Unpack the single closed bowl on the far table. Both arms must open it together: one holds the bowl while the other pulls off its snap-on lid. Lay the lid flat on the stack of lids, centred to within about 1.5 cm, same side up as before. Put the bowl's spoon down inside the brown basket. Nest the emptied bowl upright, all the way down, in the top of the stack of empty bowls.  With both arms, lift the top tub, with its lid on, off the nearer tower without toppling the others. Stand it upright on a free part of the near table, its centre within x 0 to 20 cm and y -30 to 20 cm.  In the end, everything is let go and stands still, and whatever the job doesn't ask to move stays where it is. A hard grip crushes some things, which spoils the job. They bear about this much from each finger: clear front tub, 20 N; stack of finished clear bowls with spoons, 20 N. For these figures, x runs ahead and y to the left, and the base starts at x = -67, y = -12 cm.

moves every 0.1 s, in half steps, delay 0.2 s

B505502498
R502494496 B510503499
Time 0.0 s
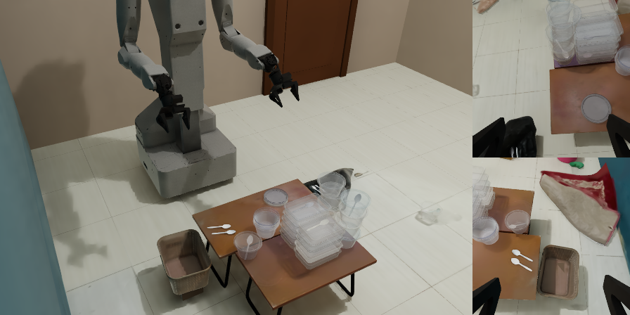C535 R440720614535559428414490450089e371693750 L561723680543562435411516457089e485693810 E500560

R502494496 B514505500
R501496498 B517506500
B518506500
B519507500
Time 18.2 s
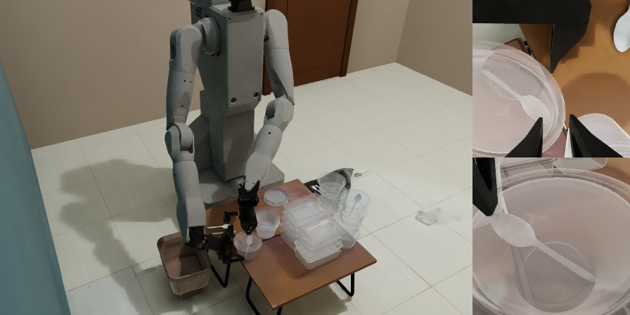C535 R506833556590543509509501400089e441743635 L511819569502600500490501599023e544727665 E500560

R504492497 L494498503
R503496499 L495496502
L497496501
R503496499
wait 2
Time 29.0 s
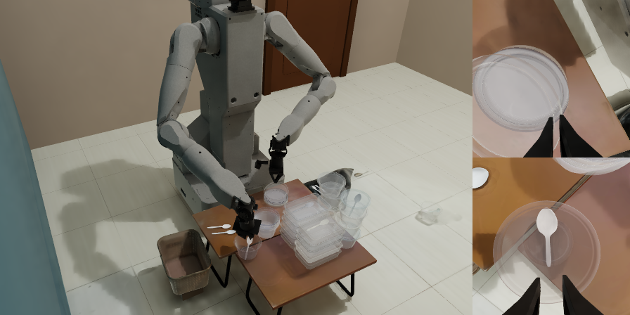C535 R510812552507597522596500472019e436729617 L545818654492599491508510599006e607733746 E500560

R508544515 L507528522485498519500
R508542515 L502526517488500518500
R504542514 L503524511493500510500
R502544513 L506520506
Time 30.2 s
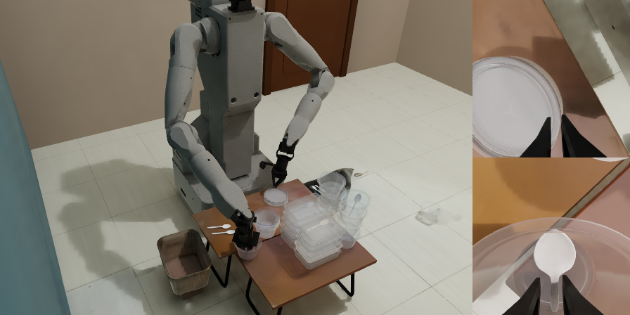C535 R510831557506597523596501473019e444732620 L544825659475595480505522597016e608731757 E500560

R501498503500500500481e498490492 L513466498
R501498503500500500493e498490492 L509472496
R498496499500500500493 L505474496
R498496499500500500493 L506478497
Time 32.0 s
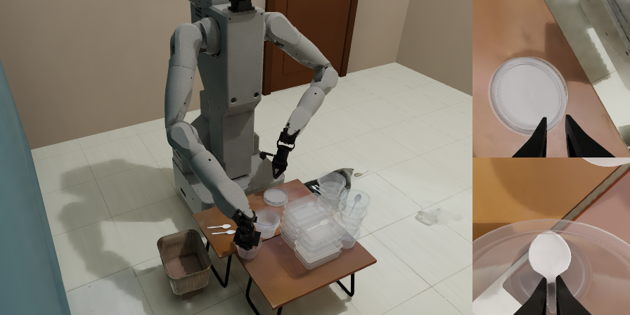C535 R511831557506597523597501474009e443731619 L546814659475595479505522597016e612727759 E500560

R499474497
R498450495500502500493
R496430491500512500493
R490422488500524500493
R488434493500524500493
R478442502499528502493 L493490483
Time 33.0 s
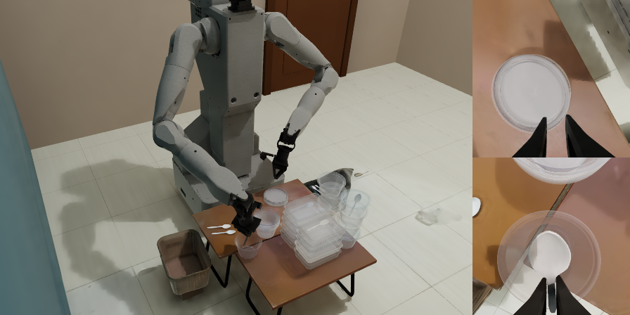C535 R510807556513597519583500445009e428730620 L545812655476595481504521598016e611728755 E500560

R449506518501522507493 L474476450
R443502517499532506493 L475476446
R460498515498522504493 L481482456
R448508520500522504493 L471472444496502500507
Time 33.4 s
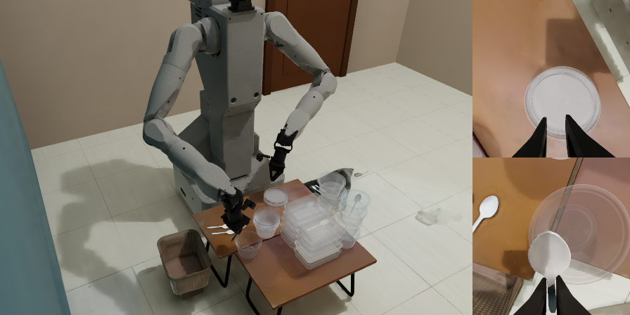C535 R500807558513598515570502428009e417730624 L541809646476595481504520598016e608732747 E500560

R438504515498532508493 L470472441498502499507
R450502514497524505493 L480480453498500499505
R448506517499522506493 L473476445
R443502517497530505493 L470476441
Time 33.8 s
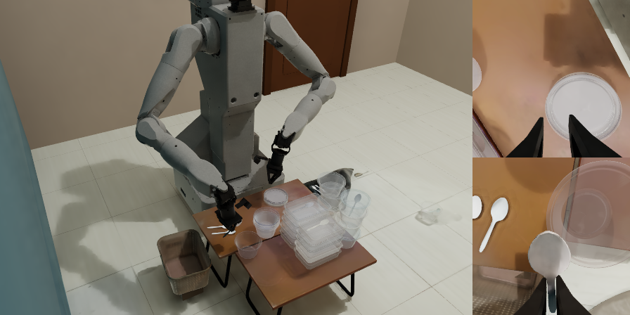C535 R491808561511599512556503417009e409731628 L537805635476595480504522597022e605735738 E500560

R458500516498522504493 L479484455
R448506520500522504493 L471478444496500498500
R440504518499532506493 L470480441500498496500
R453500516500524504493 L479486455
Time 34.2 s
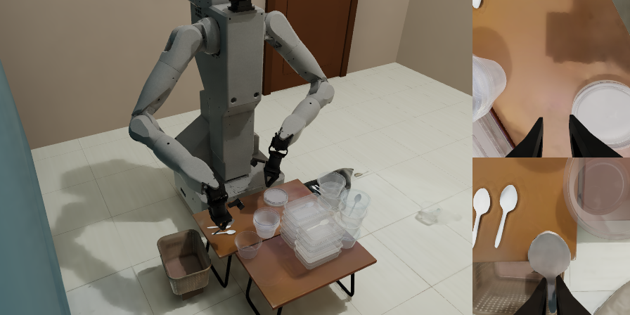C535 R483809564511599508541503409009e401730633 L533801627476595479504522597023e601737730 E500560

R447508519500522504493 L469480443496500498500
R443504517497530505493 L467486439500498496500
R455504517500522504493 L479494455
R450512521502524505493 L467484444497498496500
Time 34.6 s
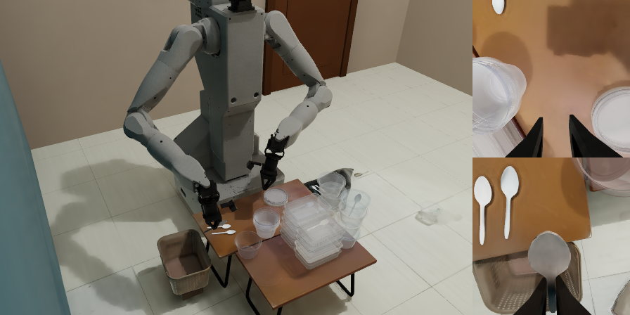C535 R474809566510599503521501402009e394730639 L530801617481596480502520598023e597738720 E500560

R446512516499532506493 L467488439498496495500
R461506513498524504493 L478494452500496496500
R461516522501522503493 L466488448500498496500
R453518520501532503493 L466492441501496494500
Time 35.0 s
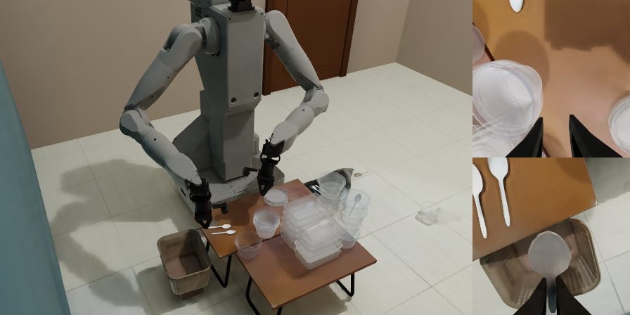C535 R464811568507600501503501400009e389730644 L525799606484597479500521598023e591739710 E500560

R460514515501524503493 L479496450499496493500
R464522521503522504493 L467488446497498496500
R464528521501530503493e509526555 L467490439499496493500
R471522516502524501493e514528550 L480496453501496494500
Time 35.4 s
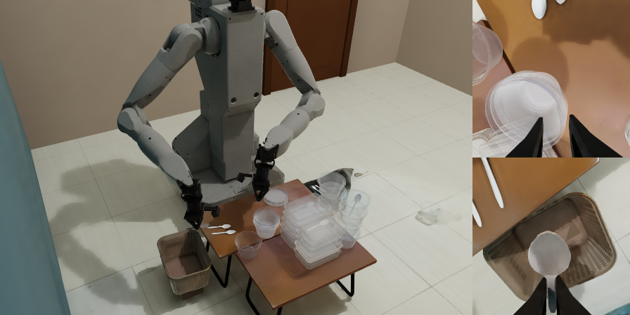C535 R456814570505600500485501401009e387732651 L521798598488597480498520598023e585739700 E500560

R472534526504524502493 L467486446500498496500
R465540527504532502493 L465490438501496494500
R471528516502524501493 L476494451498496495500e451496460
R471532521502524501493 L466486448498498495500e445494459
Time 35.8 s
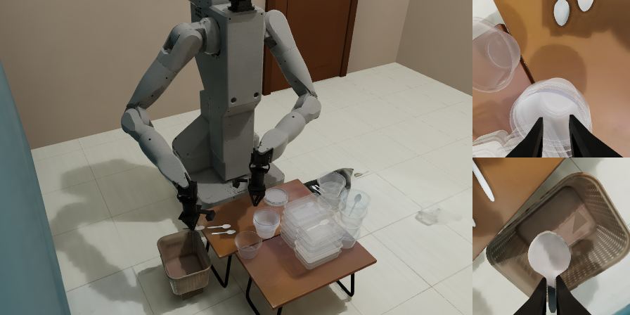C535 R450819572504600498465499406009e389737659 L518800587494598481494518598023e577737691 E500560

R468538517502532501493e564552575 L462492444501496494500
R480532517501526498493 L471502460503496495500
R482540529505526498493e582550568 L466490457499498497500
R482542529505526498493 L473490454500498496500
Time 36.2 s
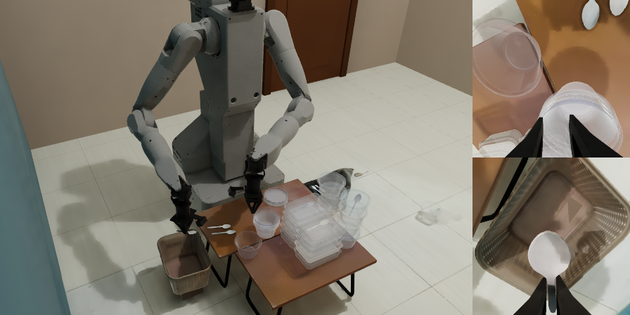C535 R443823571502600496450497414009e396743668 L513799578498598481492518598023e568736682 E500560

R482538522503526499493e585538554 L480496453501496494500
R491526518503518499493e564526536 L481492467
R500520518504514497493 L481500481
R498518512502512496493 L490514490
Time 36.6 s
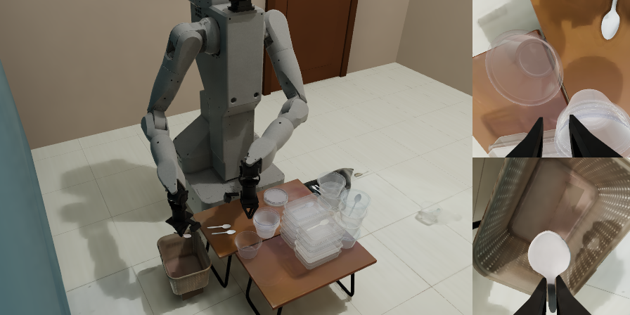C535 R438830575501600497436498423009e409750677 L510799570501598482490518598023e561733676 E500560

R488512505500512500493 L494520494
R483508502500510500493e550512517 L496518498
R491508504500510500493e555512516 L491516500501500498500
R509514509501508498493 L485512499
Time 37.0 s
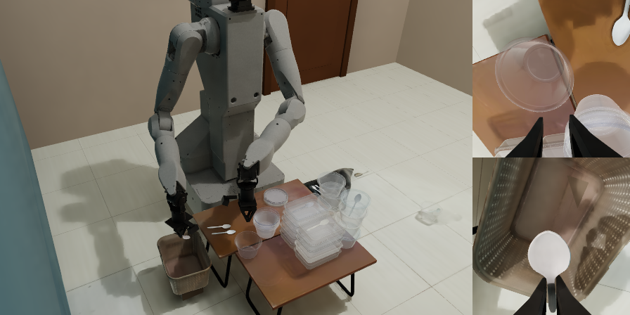C535 R435832576500600497431499428009e416753681 L511802568503598481490519598023e558732674 E500560

R510510507501506498493 L484510496
R495506502501508498493e549506506 L488512498
R493504501e555508507 L491508500
R502498496 L492502502
